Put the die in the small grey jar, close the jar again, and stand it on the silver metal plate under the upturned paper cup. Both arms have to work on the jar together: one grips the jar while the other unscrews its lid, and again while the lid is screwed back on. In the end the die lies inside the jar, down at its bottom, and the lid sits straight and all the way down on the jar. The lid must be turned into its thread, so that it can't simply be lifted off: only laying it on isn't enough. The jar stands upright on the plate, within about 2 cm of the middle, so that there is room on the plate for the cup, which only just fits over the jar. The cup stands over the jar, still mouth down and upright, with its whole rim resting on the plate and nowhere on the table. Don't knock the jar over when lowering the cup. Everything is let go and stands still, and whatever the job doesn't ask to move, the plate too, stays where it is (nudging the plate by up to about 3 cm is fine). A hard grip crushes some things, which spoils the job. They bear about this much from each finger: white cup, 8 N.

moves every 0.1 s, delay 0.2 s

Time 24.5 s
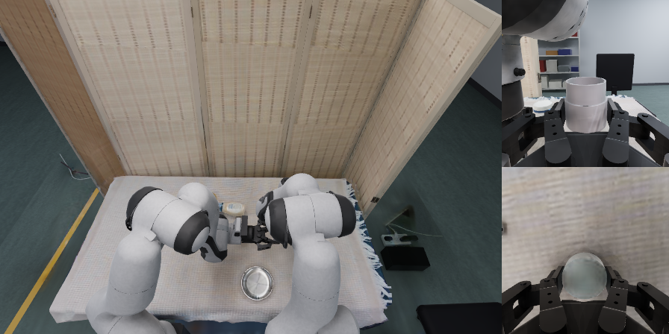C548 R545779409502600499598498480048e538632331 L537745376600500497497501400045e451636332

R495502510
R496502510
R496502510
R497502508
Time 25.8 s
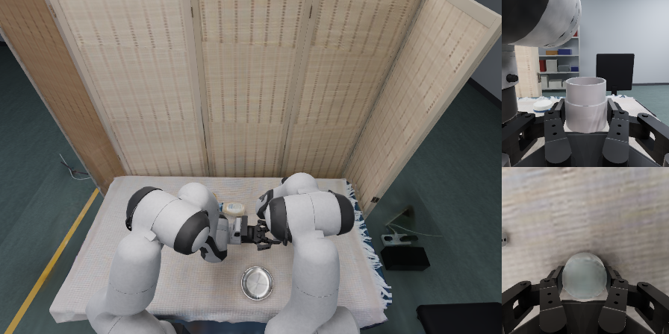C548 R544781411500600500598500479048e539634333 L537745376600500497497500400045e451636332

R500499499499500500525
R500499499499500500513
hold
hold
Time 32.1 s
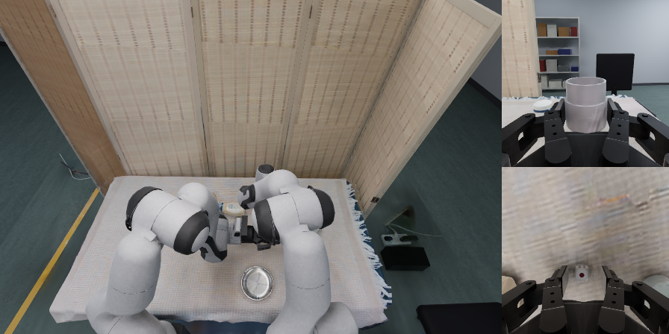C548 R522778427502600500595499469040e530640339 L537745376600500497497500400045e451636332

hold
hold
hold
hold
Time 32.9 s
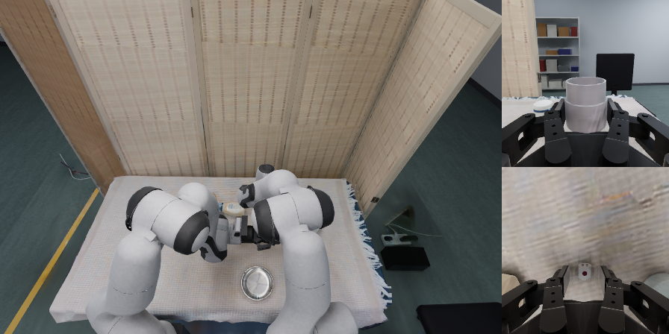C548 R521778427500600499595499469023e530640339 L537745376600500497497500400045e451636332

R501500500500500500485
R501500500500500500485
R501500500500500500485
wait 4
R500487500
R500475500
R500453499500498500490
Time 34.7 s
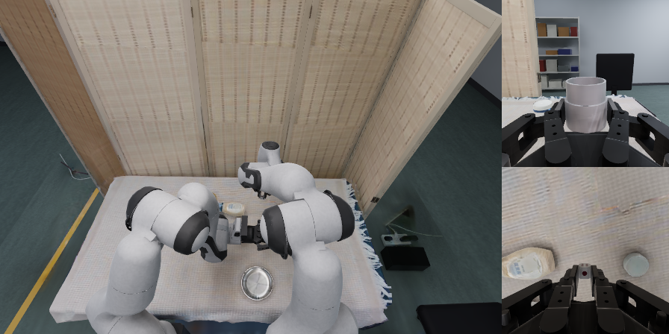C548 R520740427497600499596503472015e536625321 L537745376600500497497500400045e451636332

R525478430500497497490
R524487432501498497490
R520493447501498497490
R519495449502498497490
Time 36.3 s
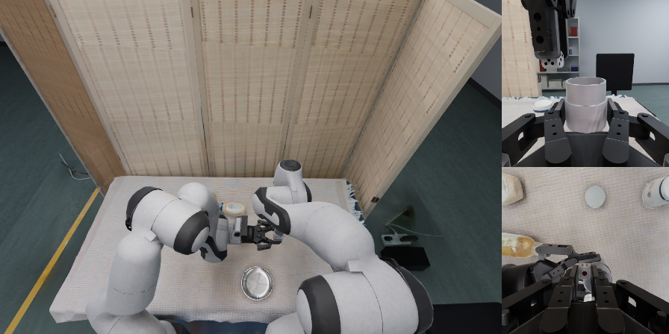C548 R532728383498600498597502477015e548614277 L537745376600500497497500400045e451636332

R509512484503499497490
R509510485503499498490
R508510485503499498490
R508508484503498498490
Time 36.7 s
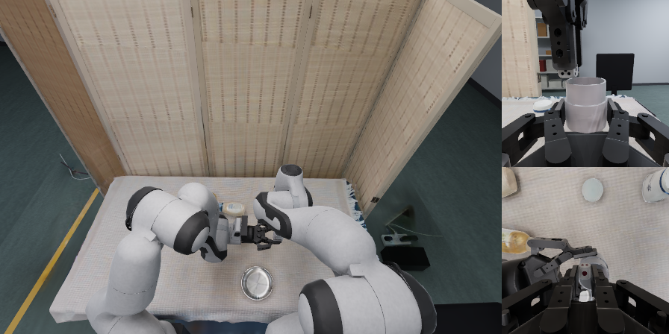C548 R533731380498600497597501477015e549614276 L537745376600500497497500400045e451636332

R508506486503498498490
R507504488503498498490
R507503489503499498490
R507503490503499497490
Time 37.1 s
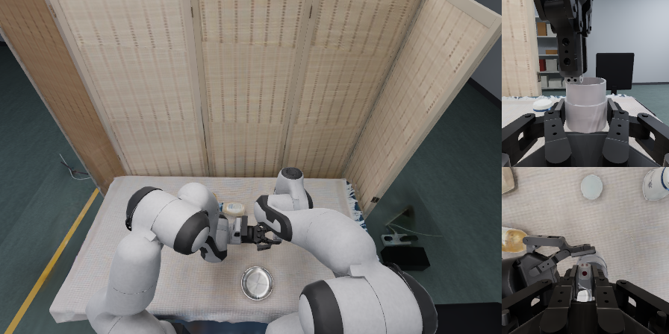C548 R534732379498600497597501478015e549614276 L537745376600501497497500400045e451636332

R507503490503499497490
R506503491503499498490
R504502491
R502500493
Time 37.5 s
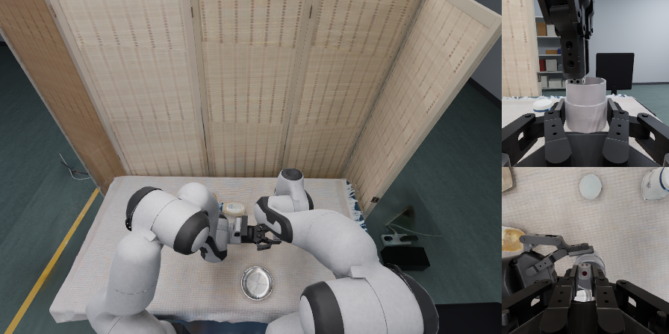C548 R535733378499600498598500479015e549614274 L537745376600501497497501400045e451636332

R500499496
R498499499
R498500501
R498501502
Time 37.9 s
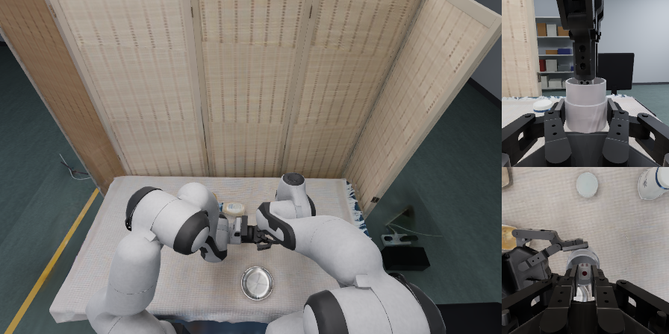C548 R536733375500600500598500479015e550614271 L537745376600501497497501400045e451636331

R498501502
R499501502
R500501502
R500501502
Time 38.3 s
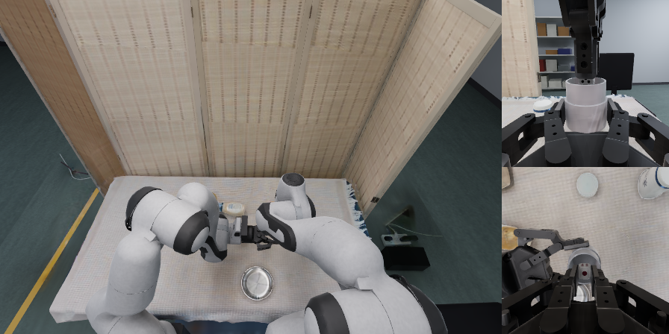C548 R535732375499600500598501479015e550614271 L537745376600501497497500400045e451636331

R500501502
R500501502
R500501502
R500501502499500499520
R500501502499500499520
R500501502499500499520
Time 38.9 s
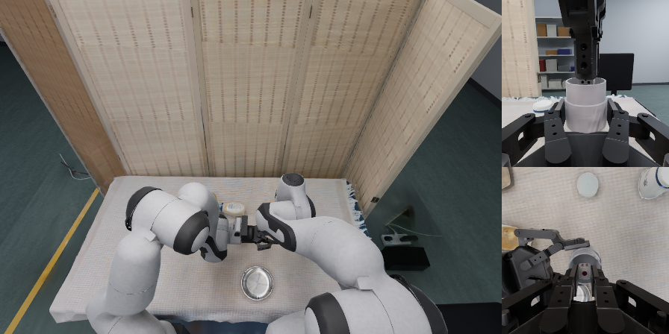C548 R535732375499600500598501479015e551614271 L537745376600500497497500400045e451636331

R500500503500500500511
R500500503
hold
hold
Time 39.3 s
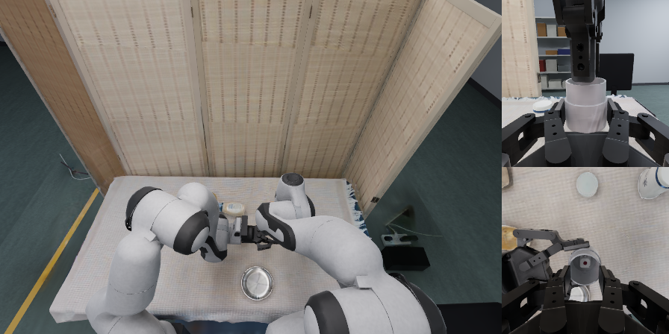C548 R535733376500600500598500479035e550614272 L537745376600500497497500400045e451636331

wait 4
R500488500
R500476502
R504478515
R507482527
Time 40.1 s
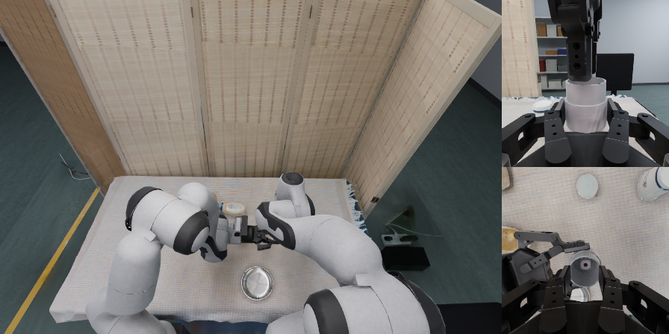C548 R535732377500600500598500479035e550614272 L537745376600500497497500400045e451636331

R508490527
R510507531498499500540
R510521533497498500540
R510529537497498500538
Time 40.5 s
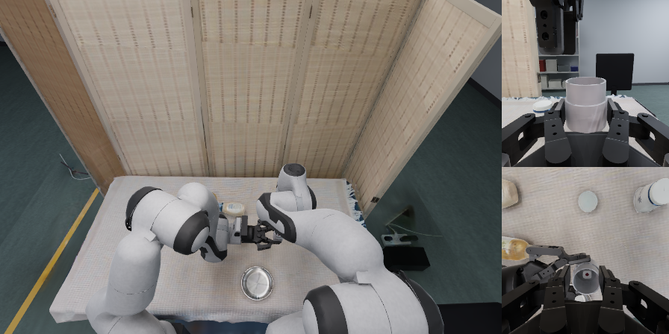C548 R537727384500600502597501477037e549614277 L537745376600500497497500400045e451636332

R509534540497498500527
R508536541498499501515
R507535541
R506536538499499503500
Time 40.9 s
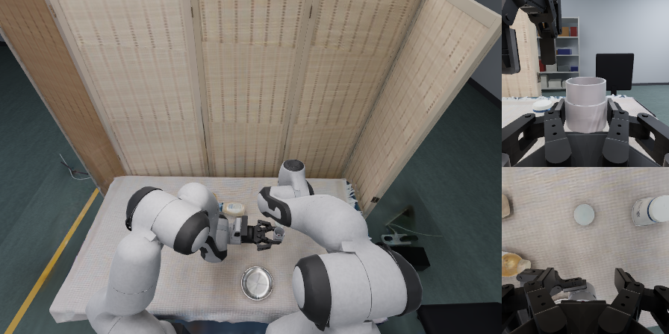C548 R540735394503600501598497478075e546615290 L537745376600500496496500400045e451636332

R505537535499499503500
R505538532499500503500
R504541527499500503500
R504540523500500504500
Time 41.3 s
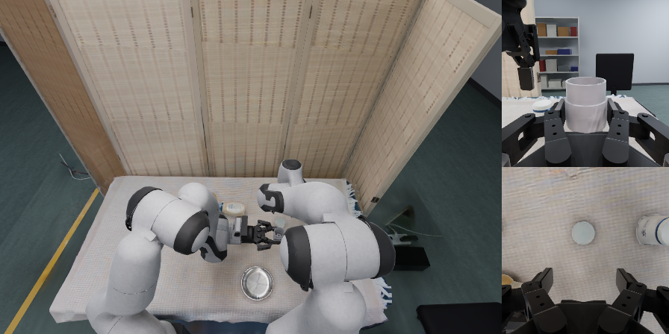C548 R542747404503600500598497479075e543618306 L537745376600500496496500400045e451636332

R504537518500500504500
R503530515500500504500
R502518511500500503500
R500513508501500504500
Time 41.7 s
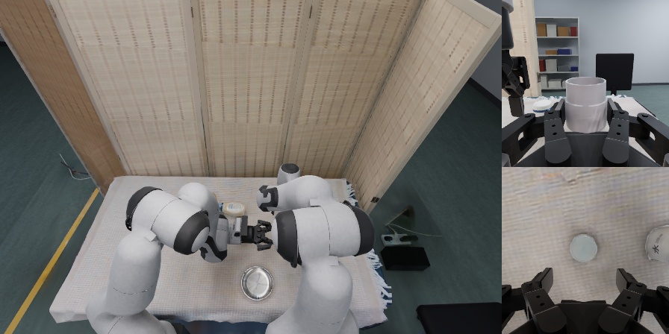C548 R544759409503600499598497479075e540623317 L537745376600500496496500400045e451636332

R498510506501500504500
R498509505501500504500
R499509504501500504500
R499508504501500504500
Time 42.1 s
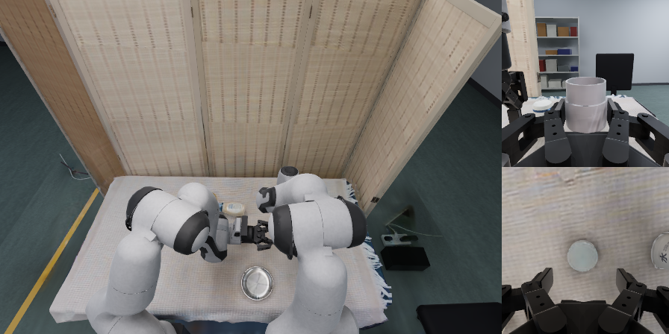C548 R544764410503600499598496479075e539625322 L537745376600500496496500400045e451636332

R499508504501500504500
R500508504501500504500
R500508505501500504500
R500505505501500504500
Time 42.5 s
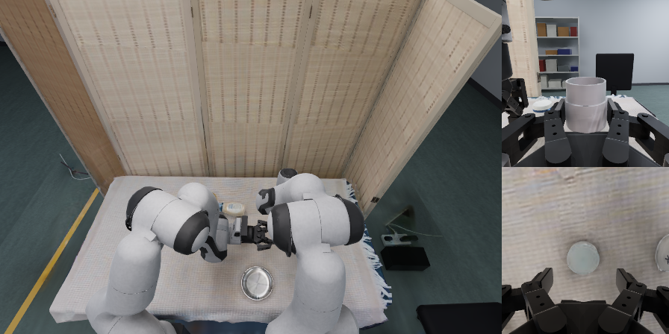C548 R544767410503600499598497479075e539627324 L537745376600500496496500400045e451636332

R499502505501500504500
R499499504501501504500
R499498504501501503500
R499497503501501503500
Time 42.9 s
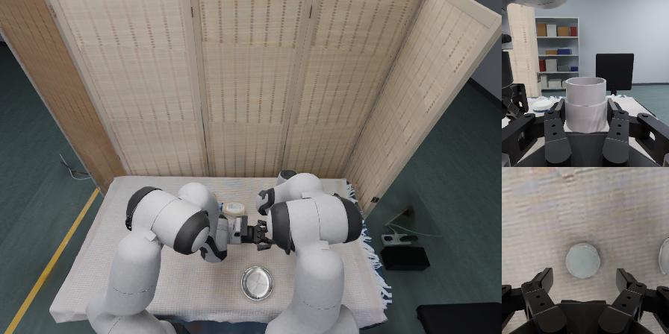C548 R544769411503600499598497479075e539627325 L537745376600500496496500400045e451636332

R499497503501501503500
R499498503501500503500
R500498502
hold
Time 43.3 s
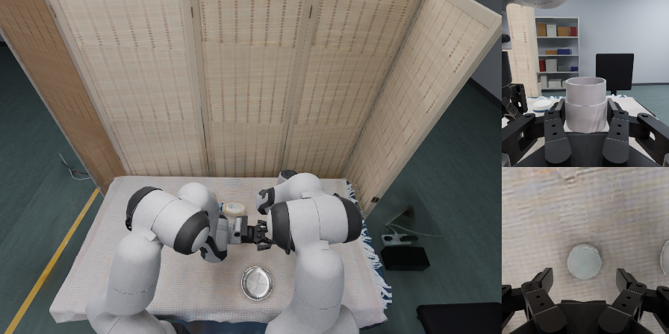C548 R544768411501600500598499479075e539628326 L537745376600500496496500400045e451636332

hold
hold
hold
hold
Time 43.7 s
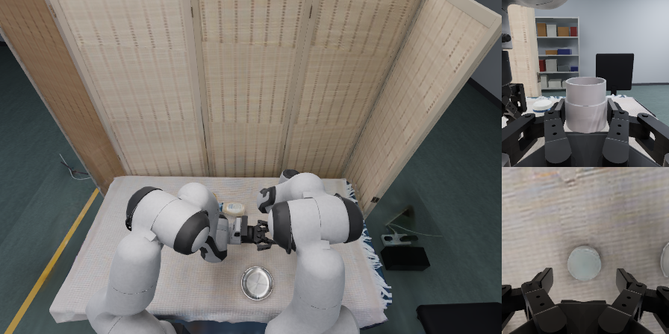C548 R544768412500600500598500479075e540628326 L537745376600500496496500400045e451636332

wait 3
R500509499
R500517499
R500522499
R501526498
R502525498
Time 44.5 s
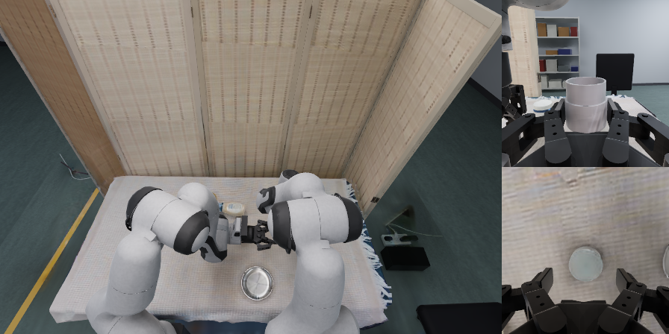C548 R543770412500600500598500479075e539628327 L537745376600500497497500400045e451636332

R502521499
R502517500
R501514501
R500513502
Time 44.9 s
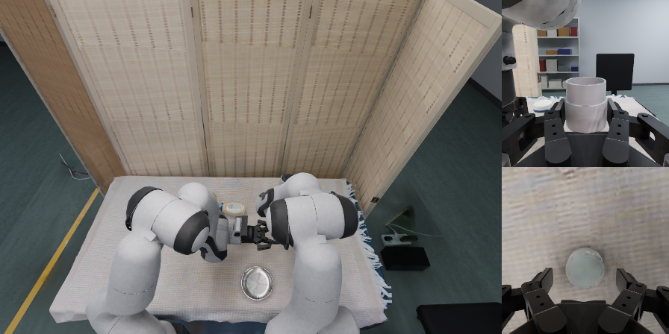C548 R544776411500600500598500479075e539631330 L537745376600500497497500400045e451636332

R500514502
R500513502
R501510503
R501508503
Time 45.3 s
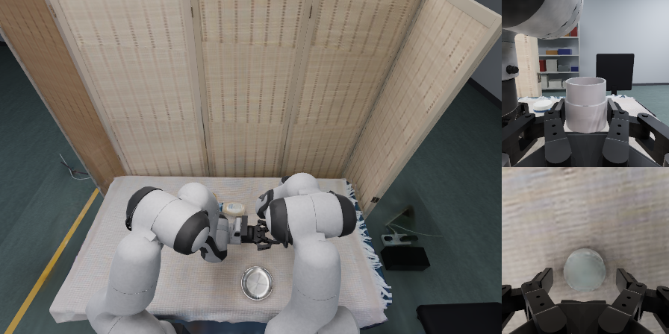C548 R544778411500600500598500479075e539632332 L537745376600500497497500400045e451636332

R501505503
R500504503
R500504503
R500504503
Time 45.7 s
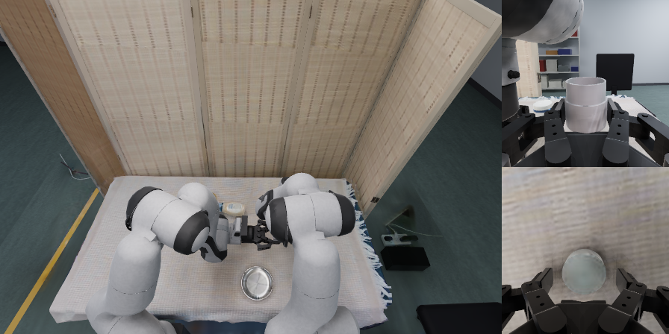C548 R544779411500600500598500479075e539633333 L537745376600500497497500400045e451636332

R501504502
R501503501
hold
hold
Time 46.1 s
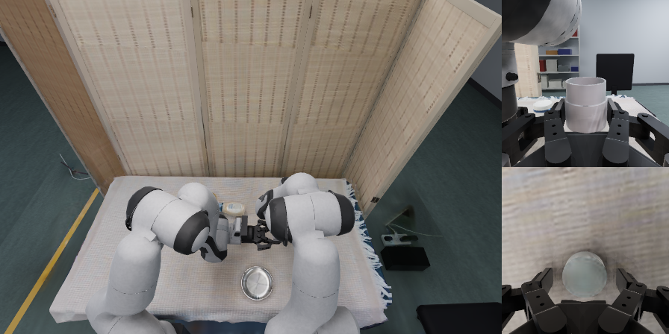C548 R544780411500600500598500479075e539633333 L537745376600500497497500400045e451636332

hold
R499498500
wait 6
R500499499500500500460
R500499499500500500460
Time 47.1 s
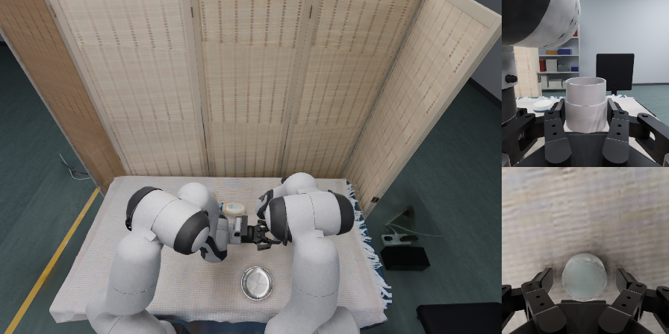C548 R544781412500600500598500479075e539634334 L537745376600500497497500400045e451636332

R500499499500500500460
R500499499500500500460
R500499499499500500460
R500499499499500500460
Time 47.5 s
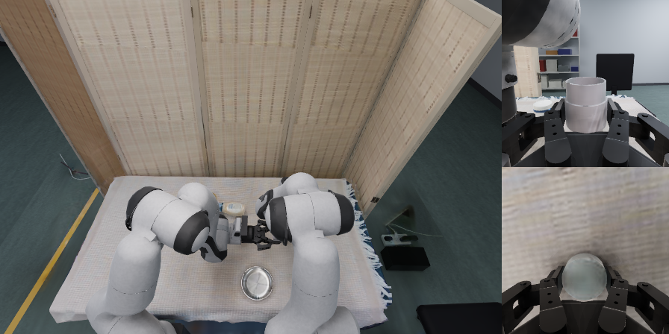C548 R544781412500600500598500479048e539634334 L537745376600500497497500400045e451636332

R500499499499500500460
hold
hold
hold
hold
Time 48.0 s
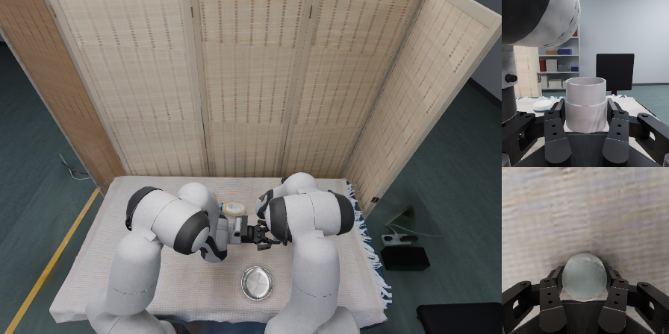C548 R544781412500600500598500479048e539634334 L537745376600500497497500400045e451636332

R500486500500499500490
R500473500500497500490
R500452500500495500490
R502435499501492500490
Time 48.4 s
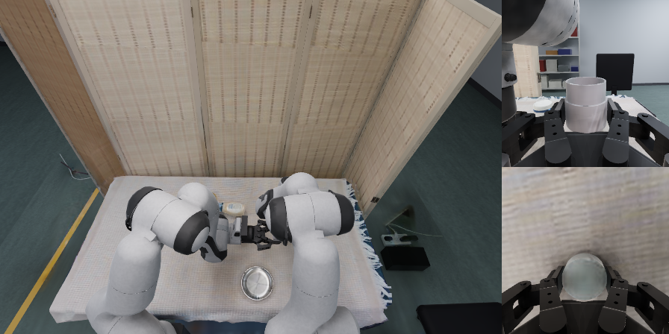C548 R544779412500600499598500479048e539632331 L537745376600500497497500400045e451636332

R504423498501491499490
R506418496501490498490
R506418491501490497490
R506421487501489497490
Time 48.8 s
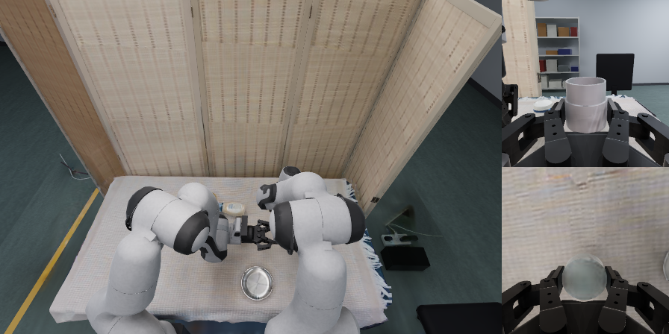C548 R542759413497600499599503486048e541625321 L537745376600500497497500400045e451636332

R503429474501489496490
R501436462501489496490
R499455452501491496490
R496471445501491496490
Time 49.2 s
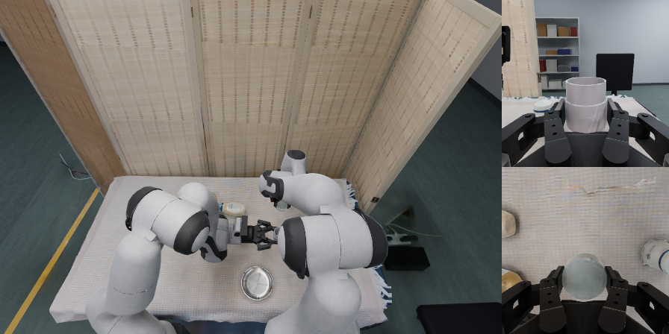C548 R541735410497600499600503495048e544618304 L537745376600500497497500400045e451636332

R495484442501492496490
R498494455501494496490
R498497455501494496490
R499499457501494496490
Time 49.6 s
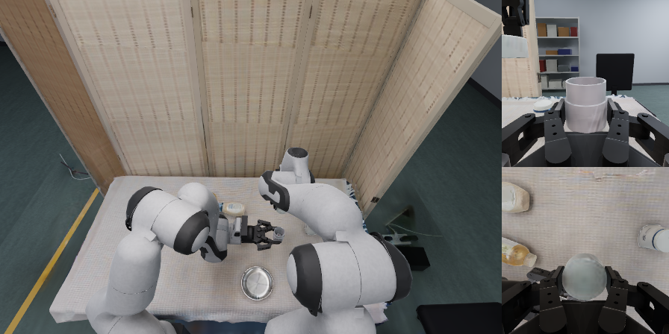C548 R538726396497600499600503502048e546614289 L537745376600500497497500400045e451636332

R498499458501494496490
R499499461502494496490
R501499469502495496490
R502504475502496496490
